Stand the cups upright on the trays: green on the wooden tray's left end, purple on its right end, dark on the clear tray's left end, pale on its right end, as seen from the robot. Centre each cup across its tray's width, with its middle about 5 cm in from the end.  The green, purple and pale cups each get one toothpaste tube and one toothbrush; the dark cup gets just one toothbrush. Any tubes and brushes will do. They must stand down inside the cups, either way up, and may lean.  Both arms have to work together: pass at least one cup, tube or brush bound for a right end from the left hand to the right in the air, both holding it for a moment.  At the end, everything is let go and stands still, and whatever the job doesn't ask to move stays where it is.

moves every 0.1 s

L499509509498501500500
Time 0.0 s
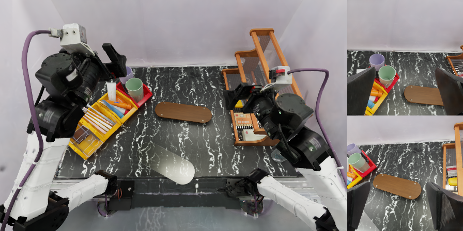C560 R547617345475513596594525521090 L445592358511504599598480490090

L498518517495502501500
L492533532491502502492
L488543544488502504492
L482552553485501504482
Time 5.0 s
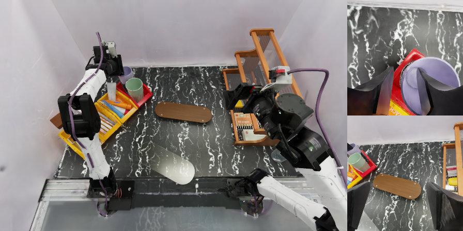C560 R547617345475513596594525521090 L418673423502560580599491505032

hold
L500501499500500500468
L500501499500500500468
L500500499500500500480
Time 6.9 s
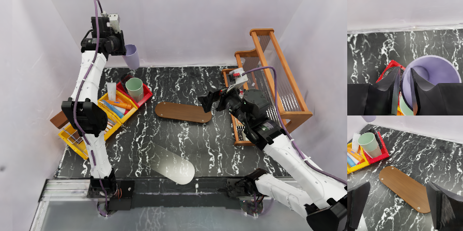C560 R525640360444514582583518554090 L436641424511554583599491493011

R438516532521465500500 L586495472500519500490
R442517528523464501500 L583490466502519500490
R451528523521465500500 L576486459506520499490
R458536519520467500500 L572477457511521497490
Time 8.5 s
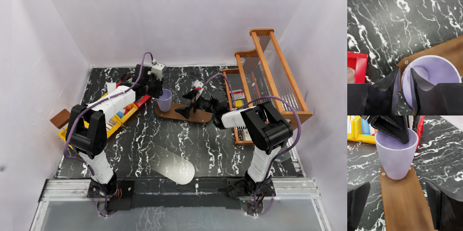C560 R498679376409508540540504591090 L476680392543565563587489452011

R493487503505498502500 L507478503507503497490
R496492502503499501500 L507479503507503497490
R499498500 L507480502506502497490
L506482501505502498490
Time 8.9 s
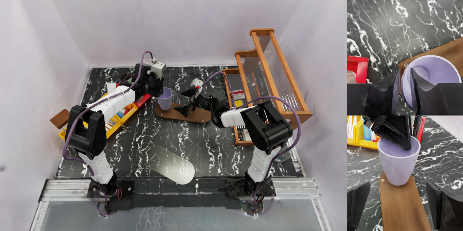C560 R496676377408505539539500592090 L477677393545562564586490450011

L504488500503501499490
L502495500
hold
hold
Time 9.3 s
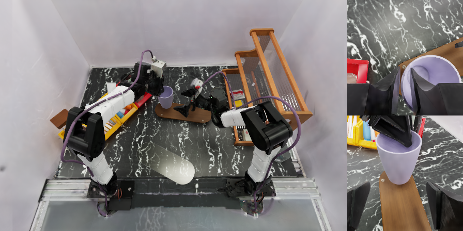C560 R496676377408505539539500592090 L478674392546560565585490449011

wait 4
R495506503500501500500
R491510507
R481517511499502501500
R474520515
R470516517499503501500 L500502500
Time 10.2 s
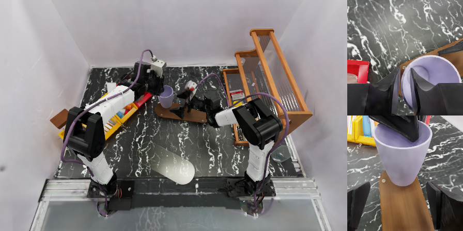C560 R490683378407507537537502593090 L478674393546560566585490449011

R470510519499503500500 L499503500
R474501519500504501500 L499504500
R478498518500504501500 L499504500
R484500514500504501500 L499504500
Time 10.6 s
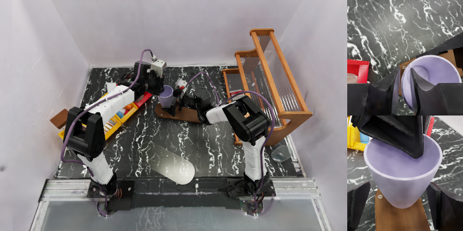C560 R480683382407505536536500593090 L478673393546560566585490449011

R488501511500503501500 L499504500
R495501508499503501460 L500503500
R499501506499503500460 L500503500
R501501505499503500460 L500502501
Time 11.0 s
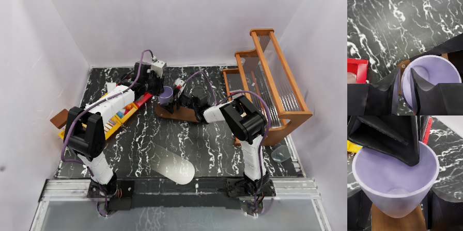C560 R478684384408506538538500592071 L478674392546561564585490449011

R500499502500501501460 L500500502
R500498502500501501460
R500498502500501501460
R500498502
R499498502
R499498501 L500499502
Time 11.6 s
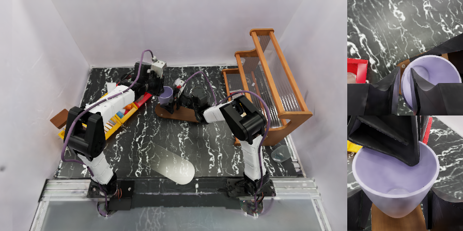C560 R478684384408506538538500592071 L478675392546561564585490449011

R499498501
R499497501 L500498502
R500497501 L500498502
R500497502 L500498502
R500497501 L500498502
R500497501 L500498501
R500497501
R500497501
R500497501
R500497501
R500497501
R500498501
R500498501
R500498501
R500497501
R500498501
R500498500
R500498500
R500498500
hold
R500498500
hold
L500500501501500499523
L500500501501500499523
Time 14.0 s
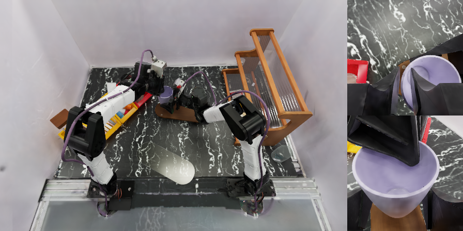C560 R478684384408505539539501592071 L478673393546559566585491449022

L500500500500500500521
R500502498 L499506493497501501500
R500505498501498497490 L499509490495502501500
R500505498501498497490 L498509491495502501500
R500505497501498497490 L499509491495502501500
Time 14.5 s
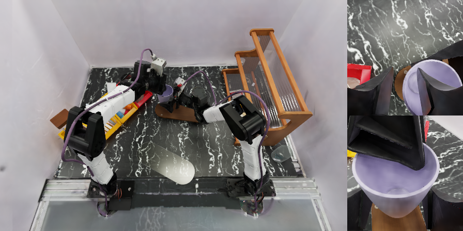C560 R478683385408503540540503591071 L478672395546557568586491449033

R500505498501498497490 L495499487495501502500
R501505498501499497490 L492488485495501502500
R500504498 L479473481494494501500
R500502499 L468456480495487499500
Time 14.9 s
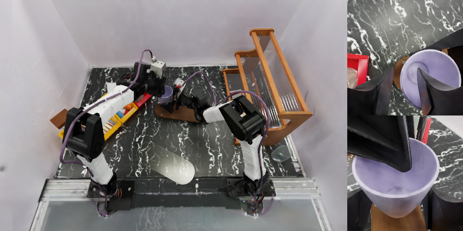C560 R478684384408505539539501592071 L476673390544564563586490451033

L451455480493475498500
L436462482492464497500
L426476482489456497500
R501498500 L422488481487453496500
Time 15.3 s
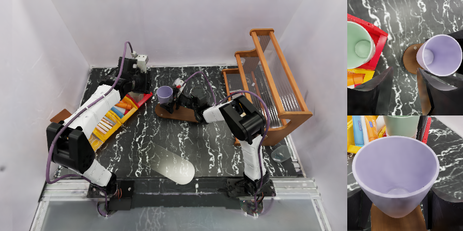C560 R478684384408506539539501592071 L459662384526567570597484480033

R501498500 L421493481487451496505
L422492481487450496505
L423495481487450497505
L424497481487450497500
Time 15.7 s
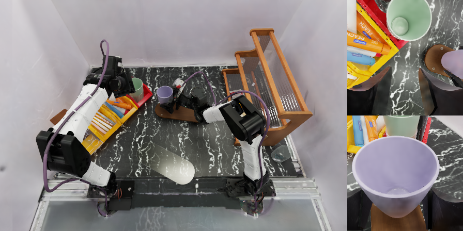C560 R478684384408506539539501592071 L437662379497576565594481527038

L424500482488451497500
L425504483488451497500
L432515487488456498500
L438526491488461499500
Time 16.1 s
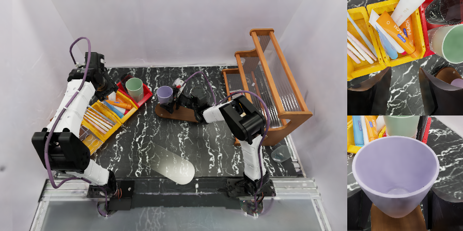C560 R478684384408506539539501592071 L416662375474582550572481567039

L455534495490472499500
L468535500493482500500
L483528502496491501500
L490525503497496501500
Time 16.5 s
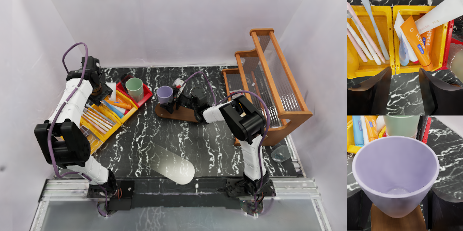C560 R478684384408506539539501592071 L408671373468586539559485580039

L492516504499497502500
L492510505499497502500
L492507504499497502500
L492506503499498502500
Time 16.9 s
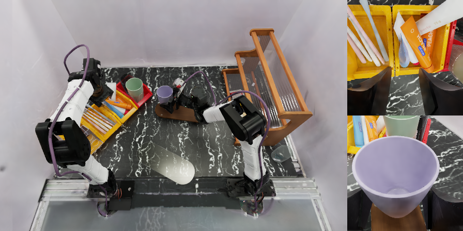C560 R478683384408505539539500592071 L408673374468586539558485580039

L492506503499498502500
L492505502499498502500
L493505501499498502500
L495504500
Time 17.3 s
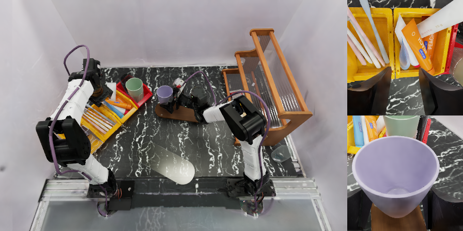C560 R478683384408505539539500592071 L407674374467586538558486581039

L497501500
hold
hold
hold
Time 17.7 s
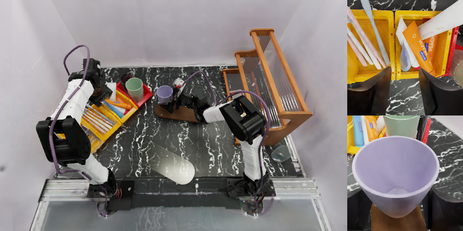C560 R478684384408505539539500592071 L406674375466586538557487581039

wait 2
L501505504498502496500
L501508508497504493500
L499518512496504492500
L498523515498504493500
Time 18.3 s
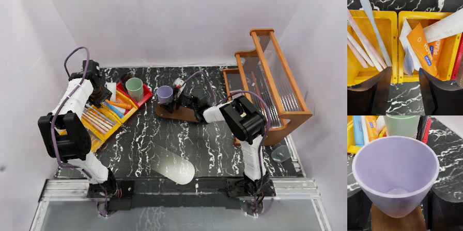C560 R478684384408505539539501592071 L404680375469589533556489582039

L500520515500504495500
L500517515502503496500
L501515510502503497500
L501514506501503498500
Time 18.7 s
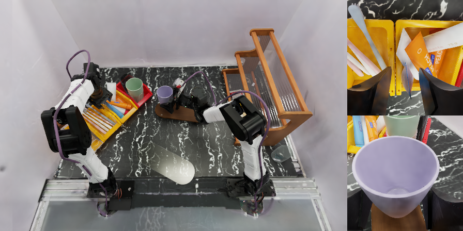C560 R478684384408505539539501592071 L403687378470590532555489582039

L503508504501503498500
L504502504501503498500
L504499504501503498500
L505500503500503498500
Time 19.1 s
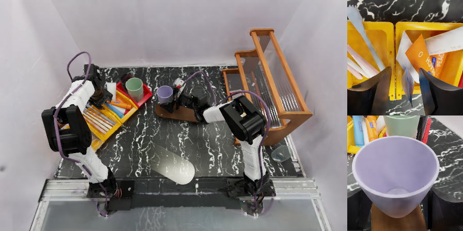C560 R478684384408505539539500592071 L402688378470590533556488582039

L505500502500503498460
L505499502500503498460
L504498502501502498475
L504498501500502498488
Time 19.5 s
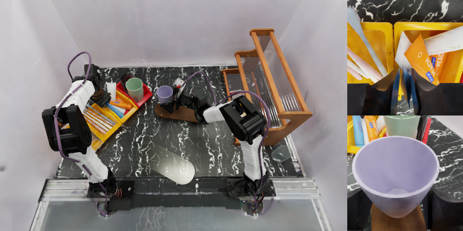C560 R478684384408505539539500592071 L402688379471590533557488582013

L504498501500501498488
L504498501500501498488
L505490497501500502490
L508483494501499505490
L509473495501499505490
L508463497500500505490
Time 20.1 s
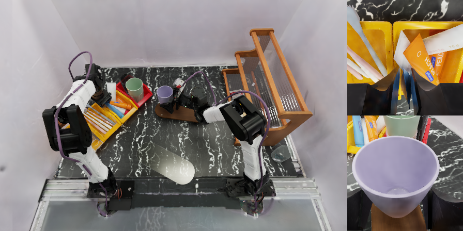C560 R478684384408505539539500592071 L403687379470590533557490581013

L505440500504499507490
L499424502508497511490
L500413503512501515490
L504405501514505517490
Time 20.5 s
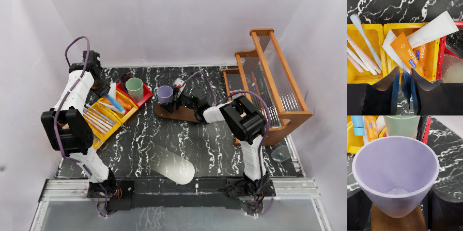C560 R478684384408505539539500592071 L406669383466585539561488579013

L520402499516517514490
L532402498517527511490
L546408499519534509490
L557413502521539508490
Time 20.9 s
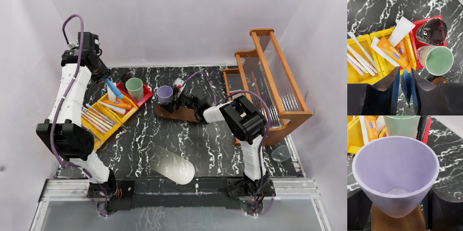C560 R478684384408505539539500592071 L416643386472574561579482558013

L571431504521542507490
L580446505520543507490
L587459507520543506490
L590465509521543505490
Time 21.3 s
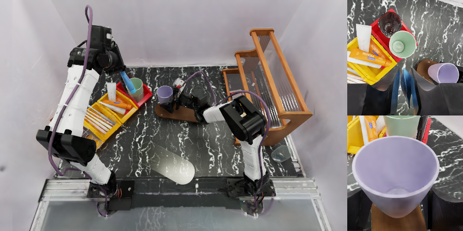C560 R478684384408505539539500592071 L441632387500565576597482516013

L591465509522542503490
L590465509521541503490
L582465507518537502490
L575468507515534502490
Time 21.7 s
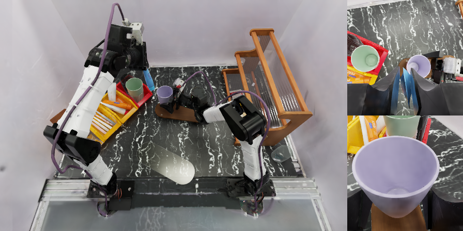C560 R478684384408505539539500592071 L467627388530556577595485474013

L557480510510527503490
L542492510506521504490
L523503508502513504490
L511509505499507504490
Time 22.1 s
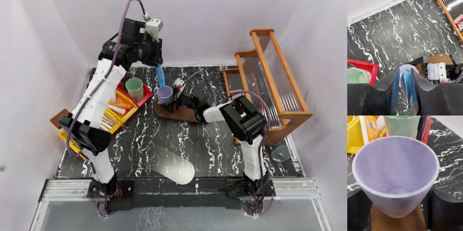C560 R478684384408505539539500592071 L480628392543556571588489455013

L505504501500503502490
L503494500
L503487500504501499490
L503486500505500498490
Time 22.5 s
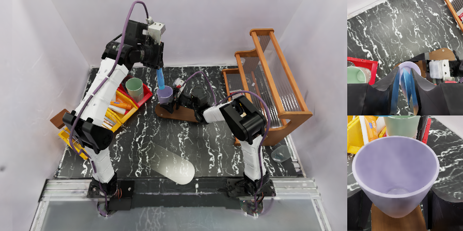C560 R478684384408505539539500592071 L480631392543560568588490453013

L503486501505500498490
L503487501505500498490
L503487501505500498490
L503487501505500498490
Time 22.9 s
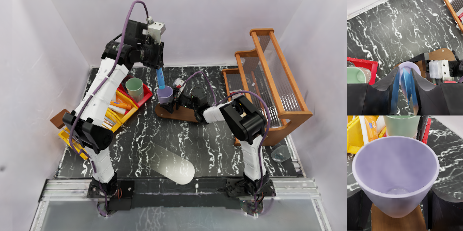C560 R478684384408505539539500592071 L480631392543559568588490453013

L503488501504500498490
L501489500503500499490
L499491500
L499492499
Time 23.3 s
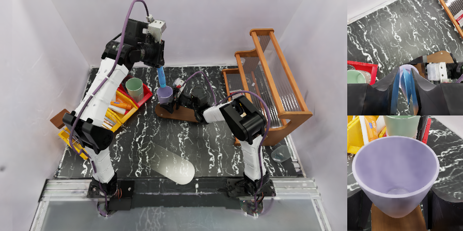C560 R478684384408505539539500592071 L481629393544557569587490452013

L498496499
L499499499
L499498499
L499498499
L499499499
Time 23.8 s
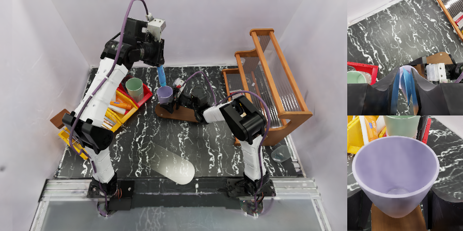C560 R478684384408505539539500592071 L481627393545555570587490452013

L499502498
L499503498
L499503498
L499503498
L499503498
L499503499
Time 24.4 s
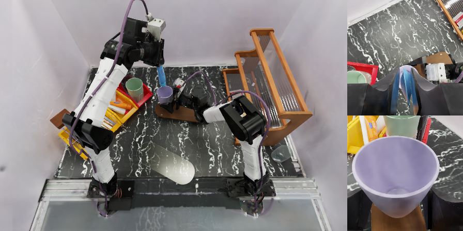C560 R478684384408505539539500592071 L481627393545556570587490452013

L499503499
L499502499
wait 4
L500502500
L500503501
L500502501
L501507505503500499490
L501511510507499498490
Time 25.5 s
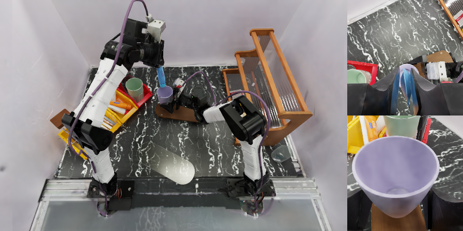C560 R478684384408505539539500592071 L481630392544557569587490452013

L500527513508499498490
L501532518510499497490
L502539517510499497490
L504543516509499497490
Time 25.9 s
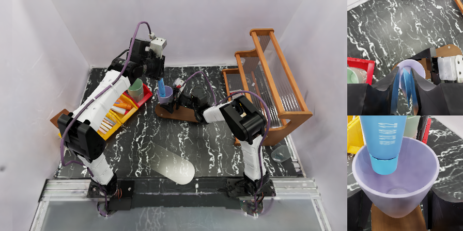C560 R478684384408505539539500592071 L480648391544559568587491452013

L504541513508499497490
L504536512508499497490
L505523511507500497490
L504515509506500498490
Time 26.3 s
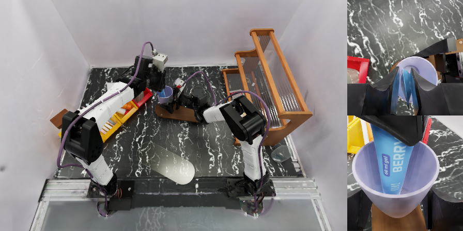C560 R478684384408505539539501592071 L480664390543560568587491452013

L504503509505500498490
L503498508505500498490
L502495508504499498490
L502496507504499498490
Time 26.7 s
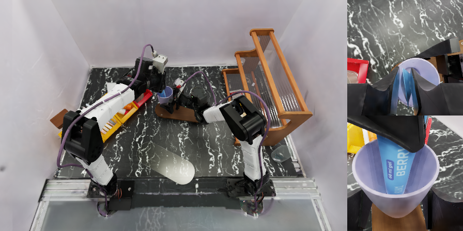C560 R478684384408505539539501592071 L480665391544558568587491452013

L502495507503499498523
L502495506503499498523
L501495506503499499521
L501498503
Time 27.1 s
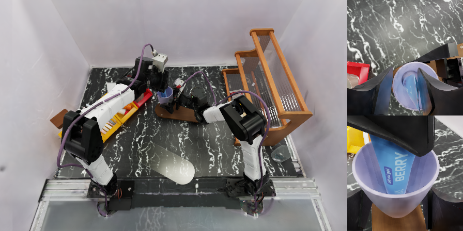C560 R478684384408505539539501592071 L481664392545555570587491452034

hold
L499502500
L499503500
L493499492496500501500
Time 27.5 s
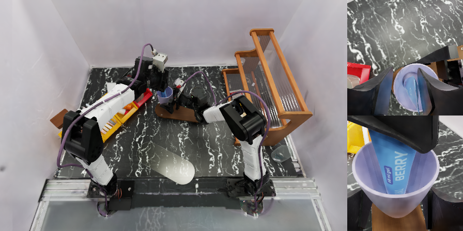C560 R478684384408505539539501592071 L481663393544555571587492452034

L487496484494500502500
L475482474493495501500
L464468467492490501500
L445474471489477501500
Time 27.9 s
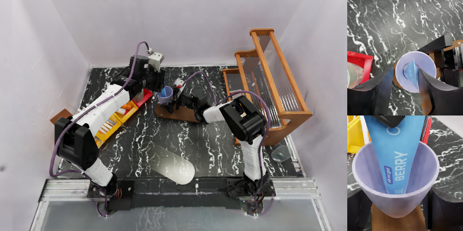C560 R478684384408505539539501592071 L475657387541557571589491456034

L431488477484466501500
L422512484478458502500
L418531487473454503500
L418536485471452503495
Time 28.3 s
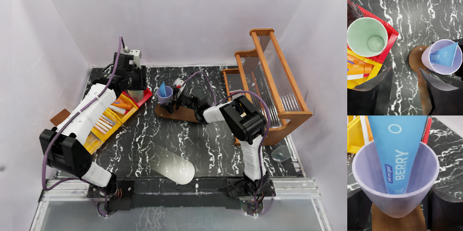C560 R478684384408505539539501592071 L454655383514567573599487493034

L419535484471451503495
L420534484471451503494
L419535481470450503500
L420534478470450504495
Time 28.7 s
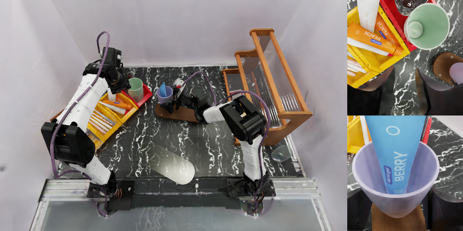C560 R478684384408505539539501592071 L430661382483581556590490542028

L421533475469451504500
L422532474469451504500
L423530473470452503500
L427531477473455503500
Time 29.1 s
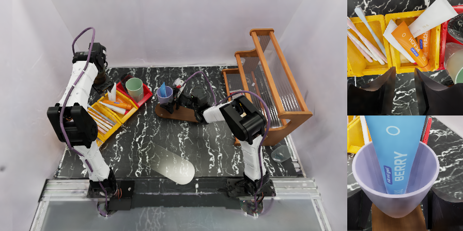C560 R478684384408505539539501592071 L407668381464590525561503579025

L431532480476459503500
L448537480479470502500
L464541479482479501500
L482535475484489500500
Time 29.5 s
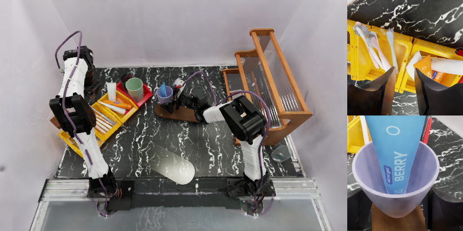C560 R478684384408505539539501592071 L390677380460591503535513593025

L493527476487495500500
L497521479488497500500
L497515483490498501500
L496507487493498501500
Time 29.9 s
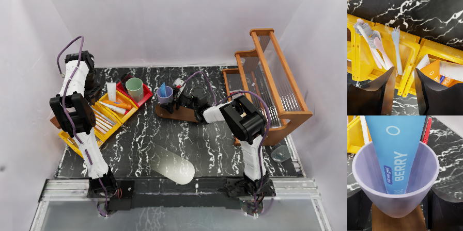C560 R478684384408505539539501592071 L390681378461592497534517593025

L496506487493498501500
L496507486493498501500
L496507486492498501500
L496506487493499501500
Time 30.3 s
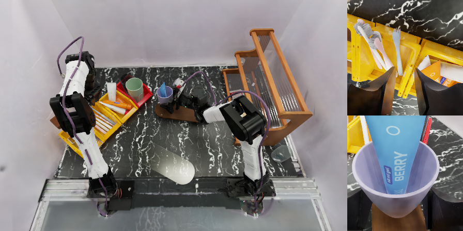C560 R478684384408505539539501592071 L390682377460592496533518593025

L496504490494499501500
L498504491495499500500
L500504494496500500500
L501504497497500499500
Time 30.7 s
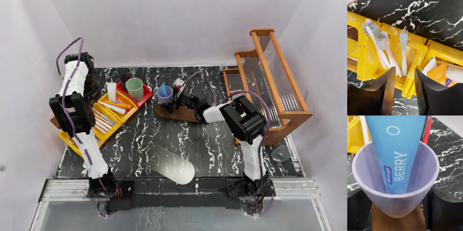C560 R478684384408505539539501592071 L389682375459591493532521592025

L501504499
L501503500
hold
L500498502
